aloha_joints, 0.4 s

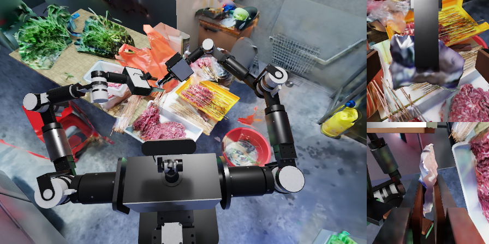R joints 13 91 3 -44 153 77 21, 486 50 307, -36 80 -48, 20 -44 -88, 6. L joints -22 69 -15 -105 -93 57 -28, 479 64 310, 33 -74 -59, -91 -41 0, 74. Camera -184 -32 1048, 51 -2 -86, -5 -100 0
[-0.378, 1.205, -0.266, -1.826, -1.624, 0.989, -0.492, 1.00, 0.224, 1.589, 0.058, -0.768, 2.678, 1.342, 0.364, 0.08]

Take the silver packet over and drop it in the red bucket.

[-0.458, 1.163, -0.345, -1.783, -1.763, 1.082, -0.433, 1.00, 0.224, 1.589, 0.058, -0.768, 2.678, 1.342, 0.365, 0.00]
